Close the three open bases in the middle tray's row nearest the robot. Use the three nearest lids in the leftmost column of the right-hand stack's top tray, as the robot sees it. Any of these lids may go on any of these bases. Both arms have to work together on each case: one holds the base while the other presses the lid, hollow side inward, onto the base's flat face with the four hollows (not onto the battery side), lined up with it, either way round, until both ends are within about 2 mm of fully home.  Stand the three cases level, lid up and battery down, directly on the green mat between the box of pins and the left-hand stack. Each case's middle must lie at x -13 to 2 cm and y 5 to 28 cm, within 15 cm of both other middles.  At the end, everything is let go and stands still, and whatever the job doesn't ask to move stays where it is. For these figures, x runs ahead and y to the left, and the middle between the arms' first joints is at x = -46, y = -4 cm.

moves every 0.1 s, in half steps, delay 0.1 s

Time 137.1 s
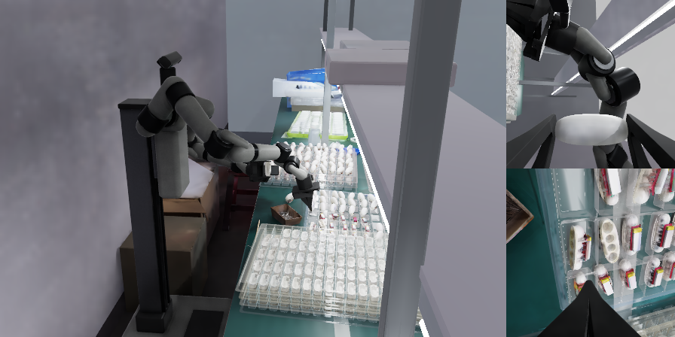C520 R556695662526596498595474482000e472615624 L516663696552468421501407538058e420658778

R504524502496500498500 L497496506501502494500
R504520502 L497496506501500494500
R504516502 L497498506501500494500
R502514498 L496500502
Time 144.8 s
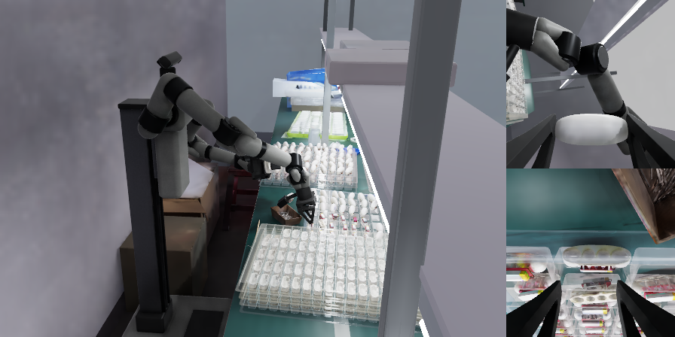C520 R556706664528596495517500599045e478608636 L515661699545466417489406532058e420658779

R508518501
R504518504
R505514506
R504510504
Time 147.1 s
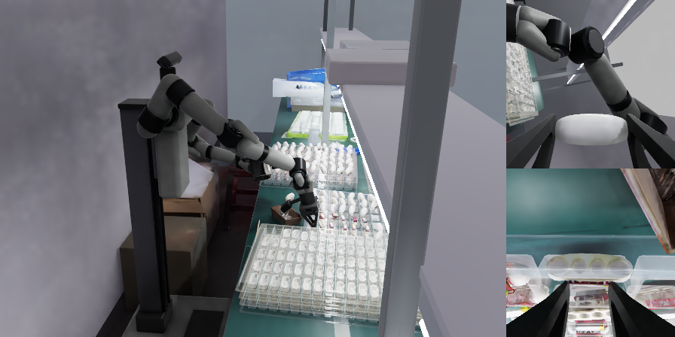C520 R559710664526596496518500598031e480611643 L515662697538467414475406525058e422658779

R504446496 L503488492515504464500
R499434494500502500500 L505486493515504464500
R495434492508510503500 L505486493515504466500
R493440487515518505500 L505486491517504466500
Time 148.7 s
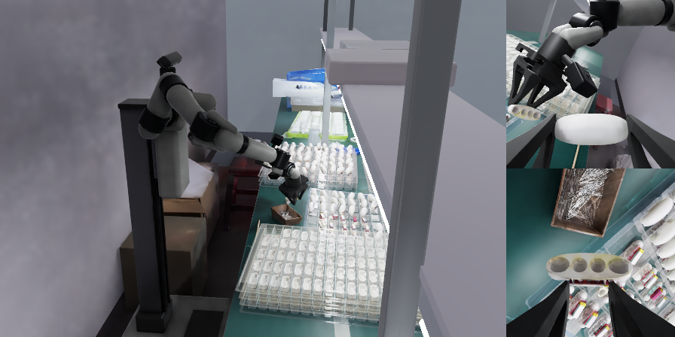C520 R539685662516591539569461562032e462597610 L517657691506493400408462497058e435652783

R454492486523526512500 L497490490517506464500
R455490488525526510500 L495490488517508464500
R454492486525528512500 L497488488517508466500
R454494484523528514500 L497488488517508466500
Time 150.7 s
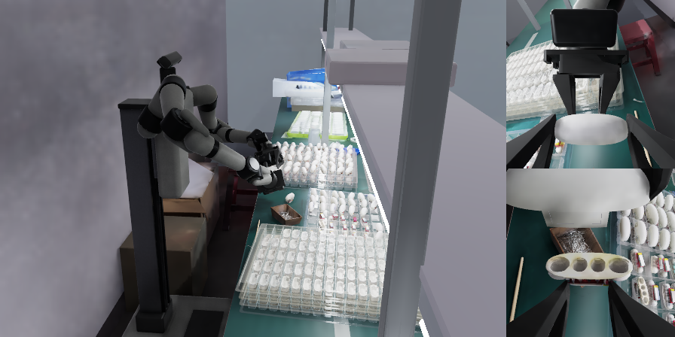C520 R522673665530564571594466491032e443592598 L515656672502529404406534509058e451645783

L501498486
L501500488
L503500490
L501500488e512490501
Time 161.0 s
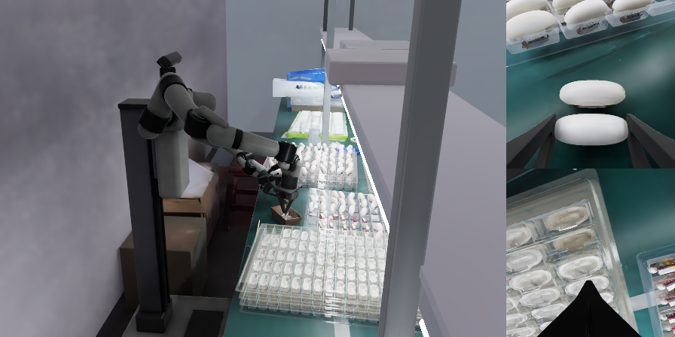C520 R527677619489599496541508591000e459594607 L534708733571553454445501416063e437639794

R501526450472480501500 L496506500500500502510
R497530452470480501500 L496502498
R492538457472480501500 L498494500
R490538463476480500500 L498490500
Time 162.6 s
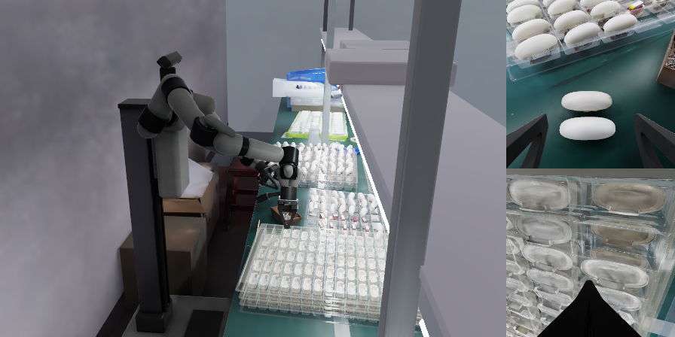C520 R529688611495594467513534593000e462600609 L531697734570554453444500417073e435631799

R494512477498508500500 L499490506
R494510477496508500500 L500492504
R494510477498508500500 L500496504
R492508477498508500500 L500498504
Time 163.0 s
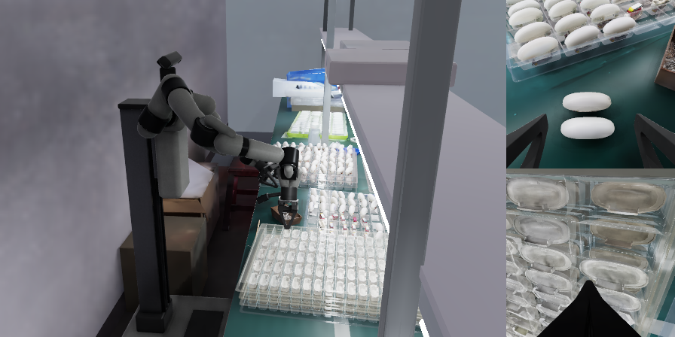C520 R529688612495594467513534593000e463601609 L531696734570554453444500417073e436629800

R491508473496508500500 L500498504e494506499
R494506480498506500500 Le494506499
R495504488 L496504500
R497502492 L498504498
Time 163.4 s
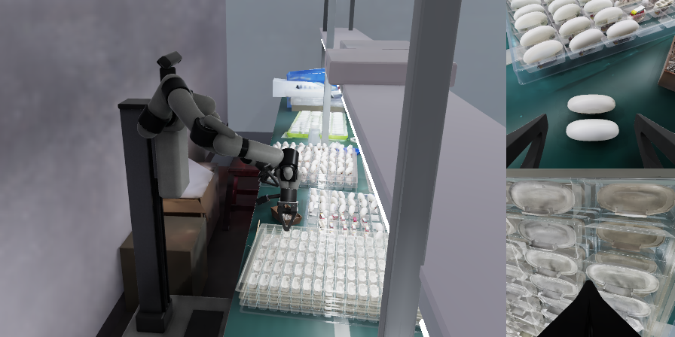C520 R528689609494594466516534593000e462601609 L531695734570554453444501417073e435630800

R500500496
hold
hold
hold
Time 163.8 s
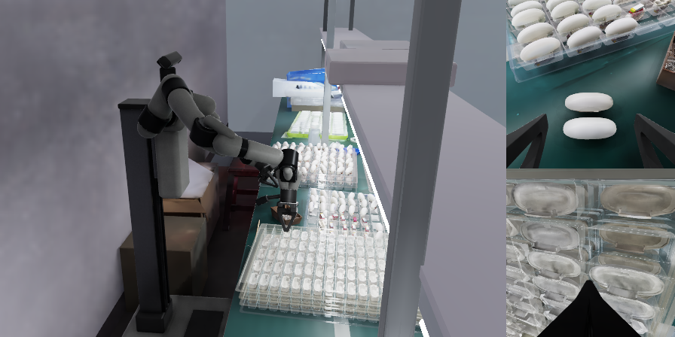C520 R528689609494594466516535592000e462601609 L531696734570554453444501417073e435630800

hold
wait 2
R498510502
R496518502
R494516505
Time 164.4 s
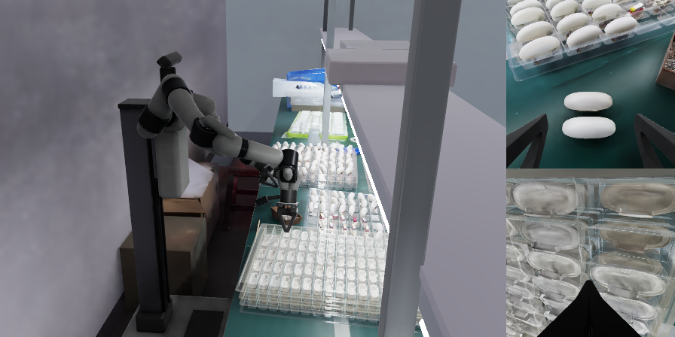C520 R528690608494594466517535592000e462601609 L531696734570554453445500417073e435630800

R496514504
R500512504
R500514504
R503512506
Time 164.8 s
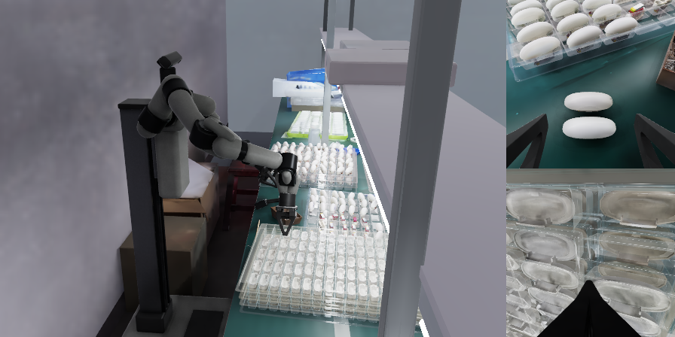C520 R527693608494594465516535592000e462603609 L531696734570554454445500417073e435630800

R502512504
R502510504
R501510506
R501508506
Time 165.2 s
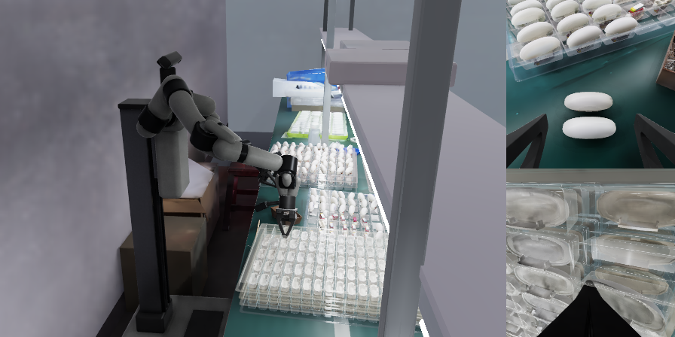C520 R527695608494594465516535592000e462604609 L531696734570554454445500417073e435630800

R501508508
R501506508
R501504508
R499504508
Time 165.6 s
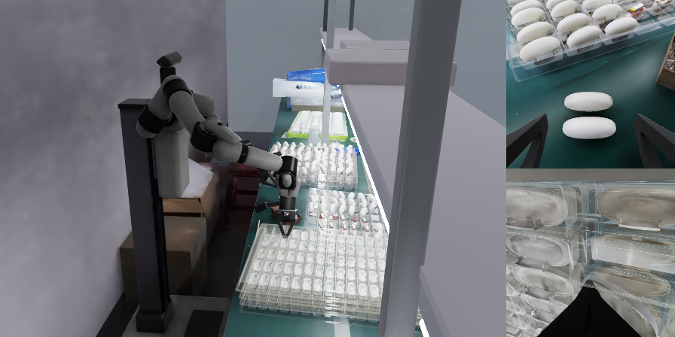C520 R527695608494593465517535592000e462605609 L531696734570554454445500417073e435630800

R499504508
R499504508
R499504506
R499502506
R499502506
R498504504
R498502504
R498502504
R501502508 L497496488490498503507
R501502514 L496492476479498508507
R504502520 L495488468475498511500
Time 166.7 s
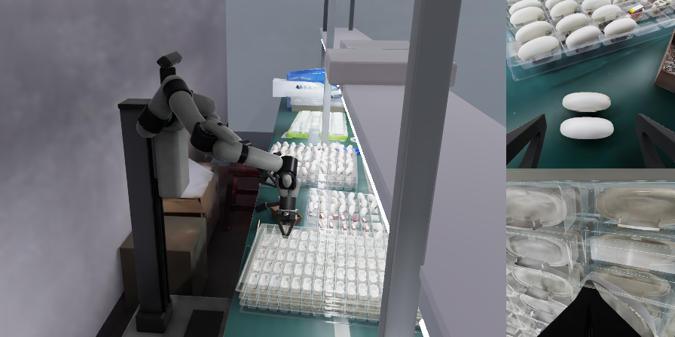C520 R527695608494593465517536592000e463605610 L531696733570554452446496416077e435631800

R504504524 L495486466475498509500
R505504530 L494486464475500509500
R506504536 L494486464475500509500
R506504542 L495488466475498511500
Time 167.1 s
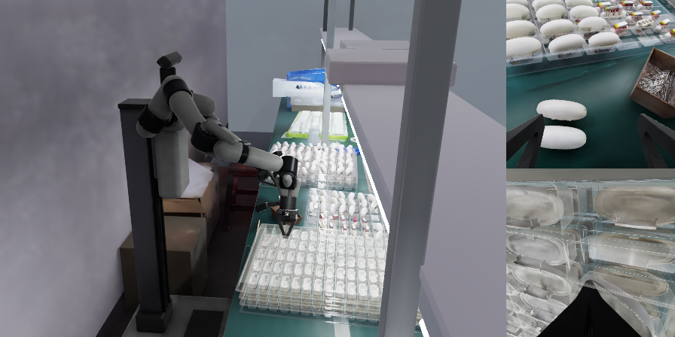C520 R527695608493593463518538591000e463605610 L530693727567550445449479417079e434633799

R509504549506498499500 L494486464473498509500
R509504551508496499500 L494486462473500509500
R509504551508496499500 L494486464475500509500e506506495
R506498542510496499500 L493488467475500511500e506504495
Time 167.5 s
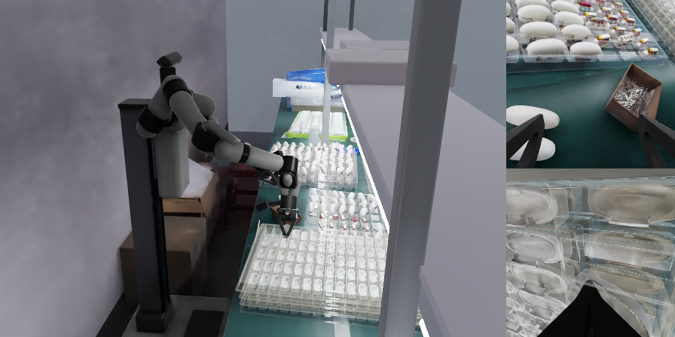C520 R528695609493592461518539590000e463605610 L528691721565545438452461421079e433636797

R505494534510496499500 L499484470475498509500
R503484530510498497500 L503484472475498509500
R502474516506500497500 L501486470475498509500
R502470502502512496500 L497488468475498509500
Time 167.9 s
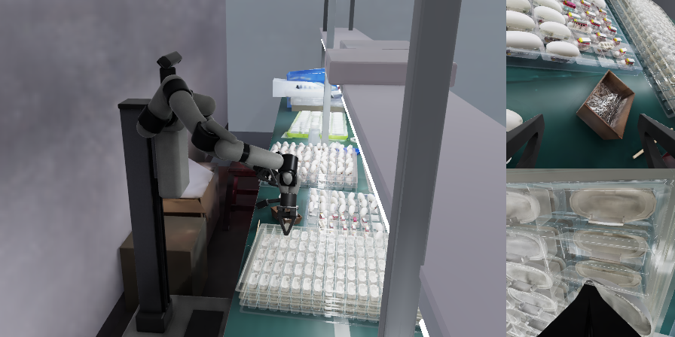C520 R528694614494594466518535592000e463604610 L527689714563538432457444429079e433638796

R503472494501524494500 L495488468475498509500
R501476490501530494500 L495490468475498511500e505508491
R503478486499534492500 L497490468475498511500e507508491
R504476481499536492532 L501486472477498508500
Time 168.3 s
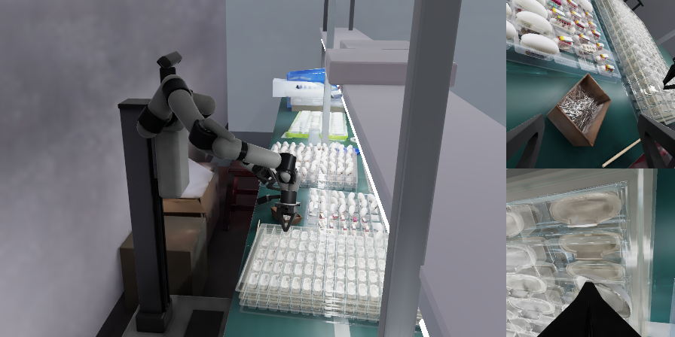C520 R528693617491596473535529589000e461602608 L525688708561531427463430439079e433642793

R502476482499536492532 L503480474477498506500
R505476487501536492522 L499484470475498509500
R508480501503534492506 L497488468475498509500
R506478503503534492500 L497488470475498509500
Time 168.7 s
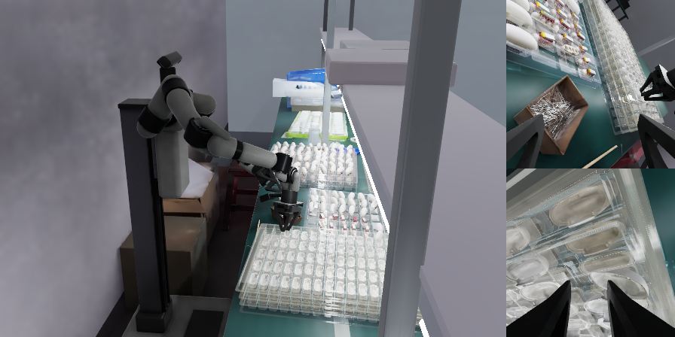C520 R528690615489597478561524575030e458600605 L525684701561522424470417452079e432645790

R502480496501534492500 L497490470475498511500
R499480492501536494500 L495492470475496511500
R501480488501536494500 L493492469475498511500
R498480484499536494500 L493490469473498511500e500514484
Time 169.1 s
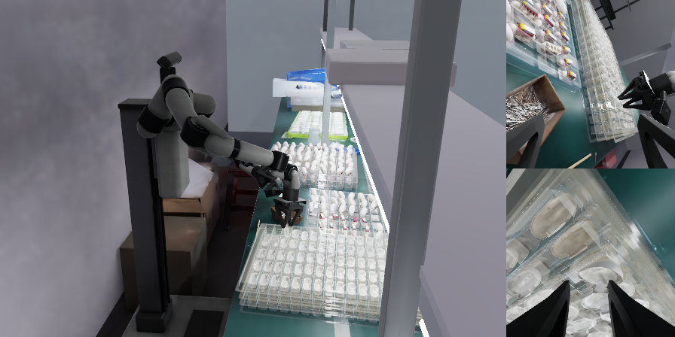C520 R529688617490598485580517558031e455599604 L524682695561513422477409467079e431650786

R496482484499536494500 L495490470475498511500e500514484
R499484490501536494500 L497490472475496509500
R501484492501536492500 L501484472475496507500
R501488494503536492500 L497488470475498509500
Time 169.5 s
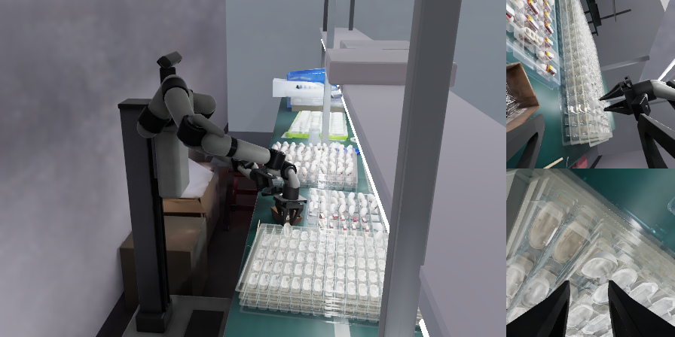C520 R529687617491599489591513538031e453598602 L523680690562505421483403481079e431653783

R500492496503536494500 L493492471475498511500
R501490494501536494500 L495492470475496511500
R500494498501536494500 L495492468475498511500
R498496498503532494500 L495492472477498510500
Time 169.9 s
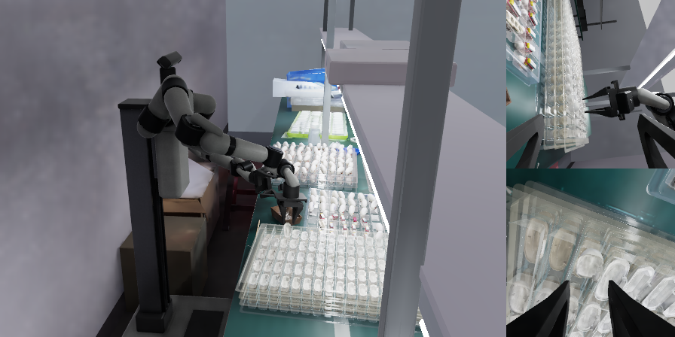C520 R530686618494600494599506514031e452597601 L522678684563496423490401497079e429657778

R496496496502526496500 L496492478481498508500
R497494492500522496500 L494494480482498506500
R499492492500514496500 L497500488488498503500
R499492494500512498500 L497500490490500503500
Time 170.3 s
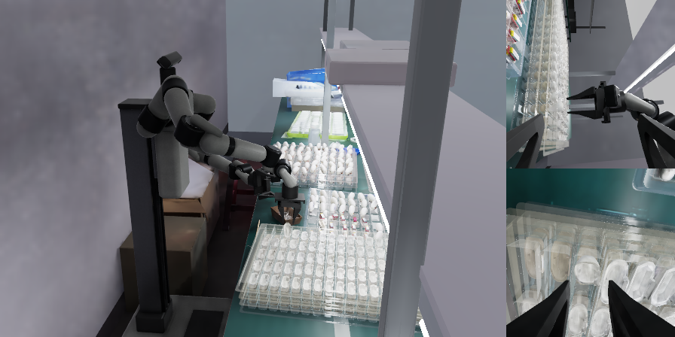C520 R530686620497600498600503496031e452598601 L522676679565490424495401509079e428660774

R499492492500514498500 L497498490490500505500
R501492494500512498500 L495498488490500505500
R501492494502512498500 L497498488492498503500
R503490494500514496500 L497500490490498503500
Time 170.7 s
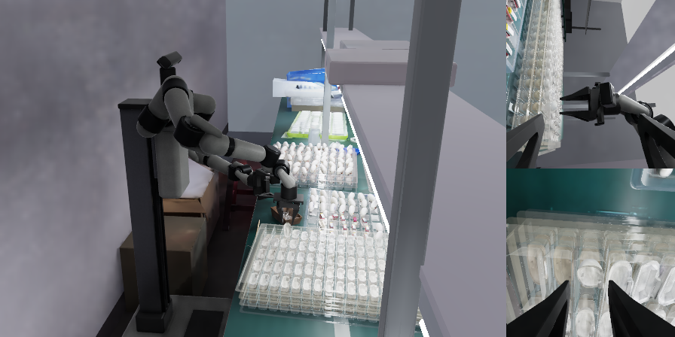C520 R529687620498600499599502488031e451598601 L521675677565488425498401514079e427661772

R504490496500512496500 L497498490490498503500
R503490494500506498500 L499500494494500503500
R501490490 L498502496
R503488490
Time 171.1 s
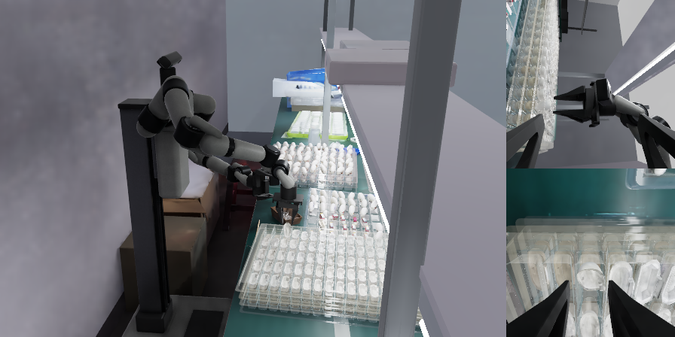C520 R529687621499600500599501483031e451599601 L521675676566486426499402518079e427662770

R503488490
R503488490
R503490492
R502494496
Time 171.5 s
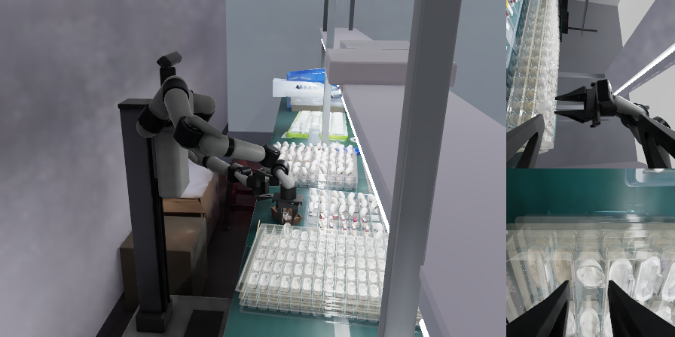C520 R529687620499600499598501483031e451599601 L521675676566486426499402518079e427662770

R502496498
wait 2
R498502500508488499500
R498506500518474498500
R498510496520472498500
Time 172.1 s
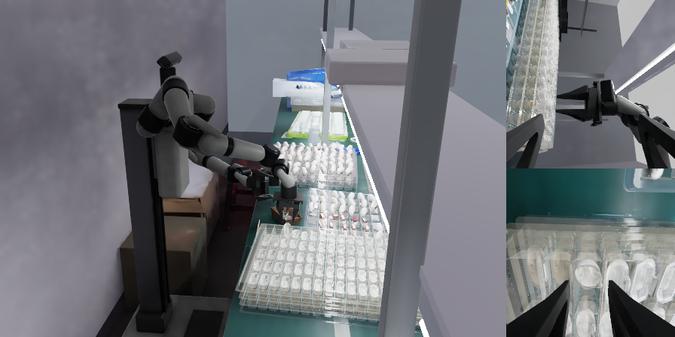C520 R531685621501600506600499493031e450598600 L521675676566486426499402519079e427662770

R487524493516476500500
R488526499510486503500
R496520500504494502500
R498516502
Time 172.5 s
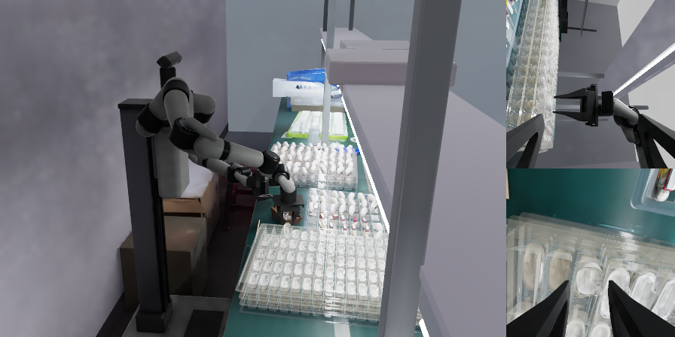C520 R529688620500599513600500503031e448599599 L521675676566486426499402519079e427662770

R499516506
R498518504
R500518502
R500514502
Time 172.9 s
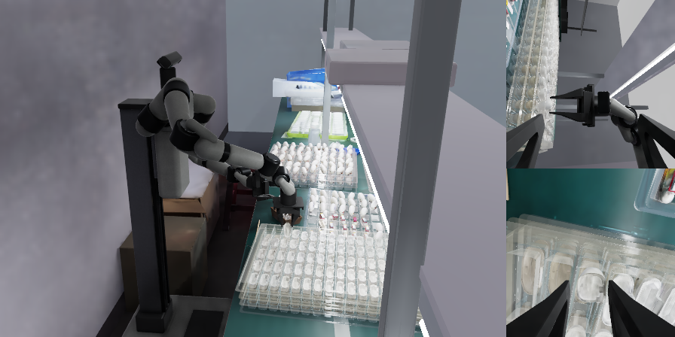C520 R529690621499599514600501504031e449601599 L521675676566486426499402519079e427662770

R500508502
R502504502
R502504502
R502506502
R502504502
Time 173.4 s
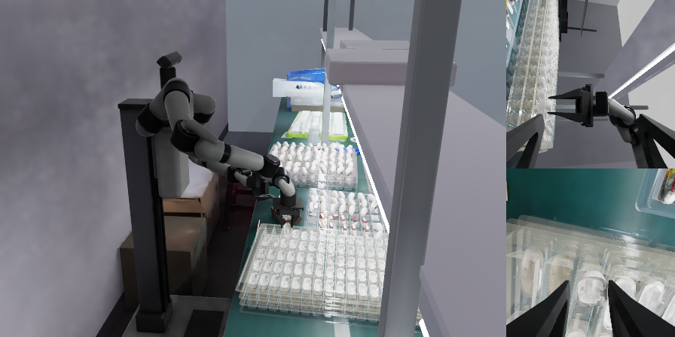C520 R529691621499599514600501504031e449601599 L521675676566486426499402519079e427662770

R500504502
hold
hold
R500502500500500500495
R500502500500500500495
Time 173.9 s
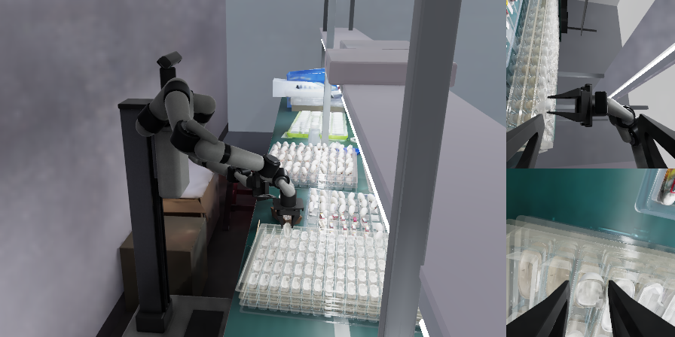C520 R529691621499599514600500504030e449602599 L521675676566486426499402519079e427662770

R500502498500500500494
R500500500500500500494
R500500500500500500494
R500500500500500500494
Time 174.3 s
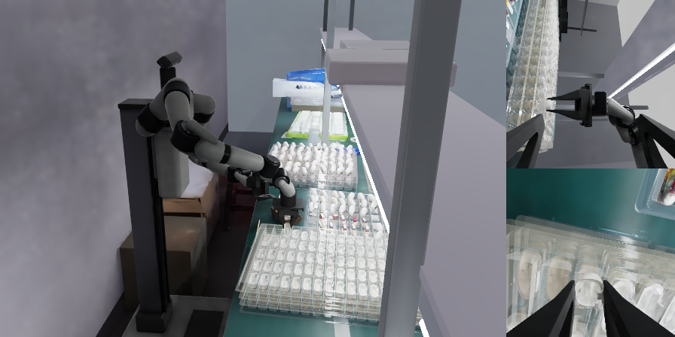C520 R529691621499599514600500505022e449602599 L521675676566486426499402519079e427662770

R500500500500500500495
R500500500500500500495
R500500500500500500507
hold
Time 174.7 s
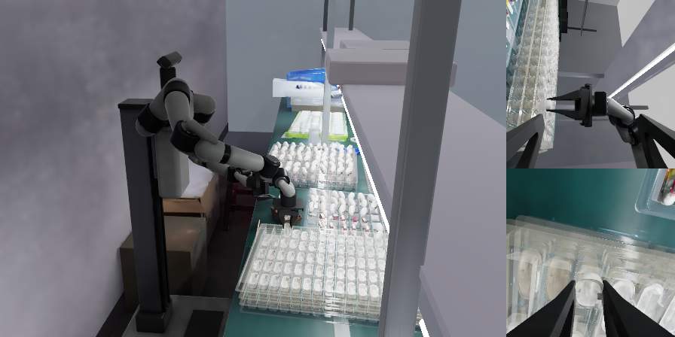C520 R529691621499599514600500505021e449602599 L521675676566486426499402519079e427662770

hold
hold
R500494500 L495504492494498503500
R500488500 L488508483488498505500
R500474500 L486512477485498508500
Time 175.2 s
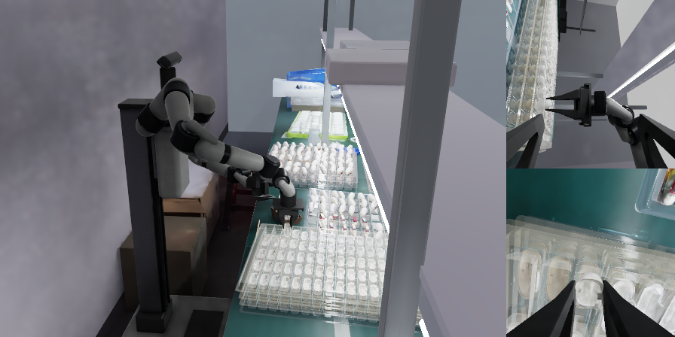C520 R529691621499599514600500505021e449601599 L520676674566484427500402522079e426663769

R498466500 L486512479485498508500
R499452512502502502500 L486510479487498507500
R500444522504504502500 L486510477486498505500
R495452547514508499500 L486512479484498506500
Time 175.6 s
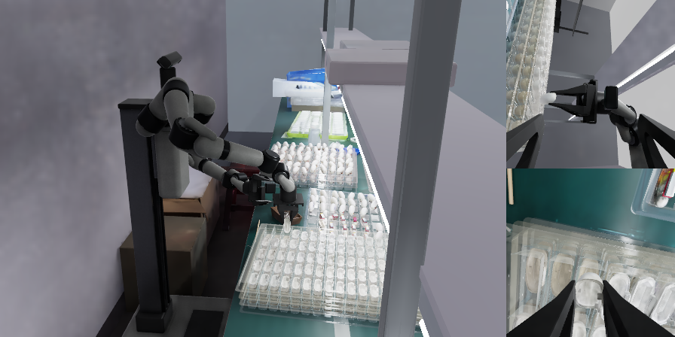C520 R529686622499599515600500504021e448599598 L517678671567480429504405530079e424665765

R490466563522512498500 L486512479485498508500
R492482539514508499500 L490506485490498505500
R490488539514510501500 L493502487492500503500
R490484557522516500500 L492504485490500503500
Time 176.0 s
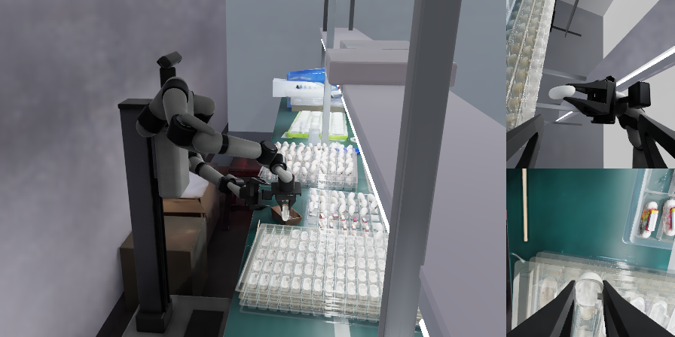C520 R528679633502597526600499497021e446596598 L515680667569477431507408538079e422666761

R491486551518510498500 L493506487490498505500
R491490547516510498500 L501500486490498505500
R491488547518514500500 L509496487490498505500
R489488549518510500500 L509494487490500503500
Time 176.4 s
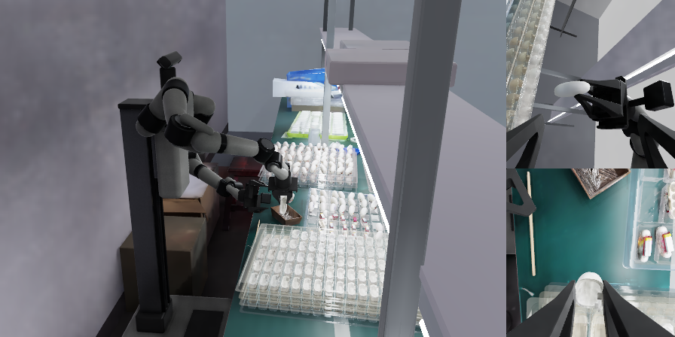C520 R527677643506592538599498489021e445596597 L514681664570475433510411544079e422667758

R495492527510506499500 L505494493494500501500
R496494519508506499500 L508496495496500500500
R494492521510508501500 L509494493496498500500
R493492527510506501500 L509492493494498501500
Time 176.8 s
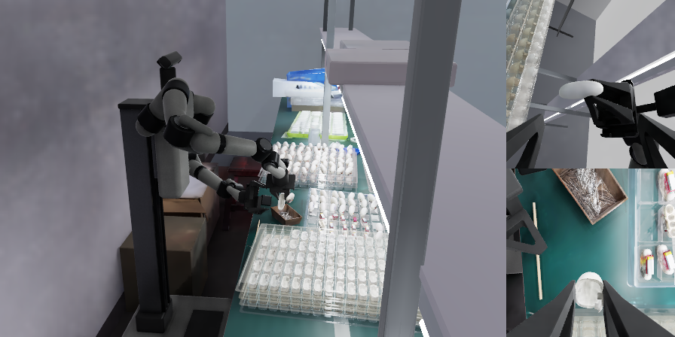C520 R526676650509588546599499483021e444597597 L515681663571474435512413548079e422668756

R496494520508504499500 L508492495
R497494514506504499500 L508494497
R497494512504504502500 L508494497498500500500
R497494512504504502500 L506494495
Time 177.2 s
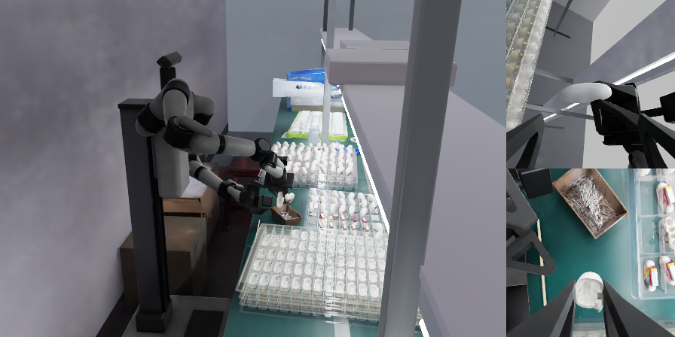C520 R525675654510586550598500480021e444598596 L516680662572472436512414550079e423668755

R497494512506502499500 L506496495498500502500
R495494513 L506496495
R495496511504502502500 L506498495498500500500
R497494508 L504498498
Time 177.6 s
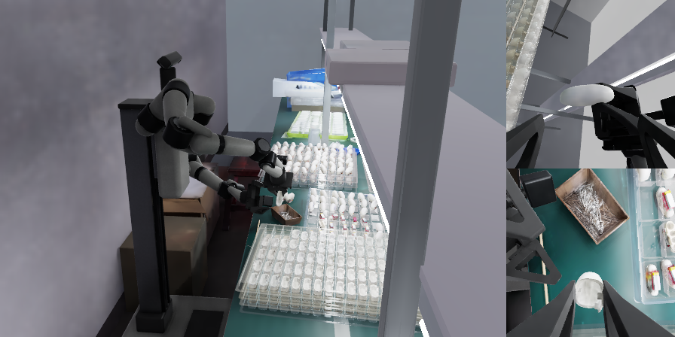C520 R525675655511585551598500479021e444598596 L517680662572472437512415551079e423669754

R498496504
R498496504 L502496500
R498498502 L502496500
R498496502
R498496502
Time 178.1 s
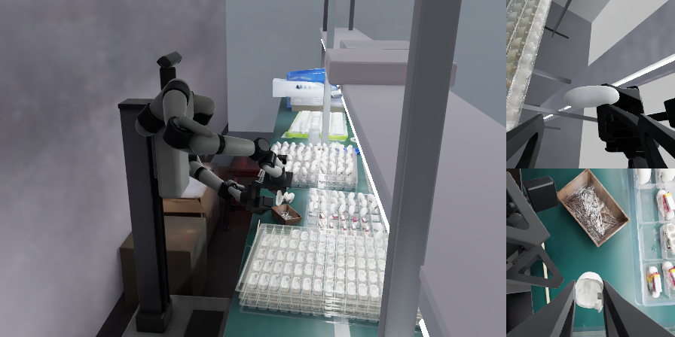C520 R524674656511585552598500479021e444598596 L517680661572472436512415551079e423669754

hold
hold
hold
L513496491496510500500
L524490483492518501500
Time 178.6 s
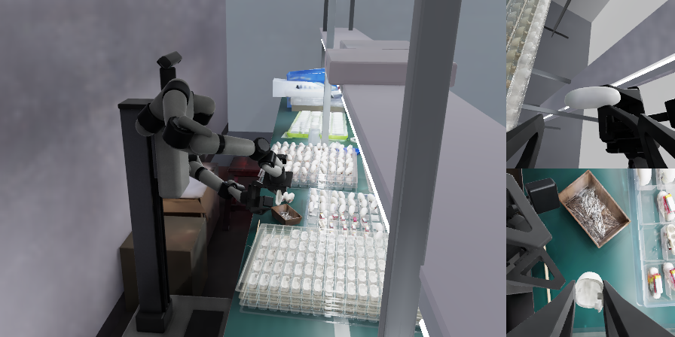C520 R524674656511585552598501479021e444598596 L517679660570471435514416553079e425669753

L530488481494516499500
L527490485496510498500
L515496486
L513500489
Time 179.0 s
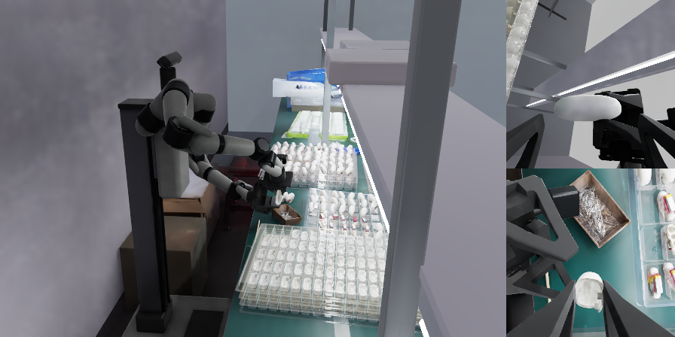C520 R524674656511585552598501479021e444598596 L521676657564467431518419555079e432668752

L511502489
L511502491
L509502493
L506504495
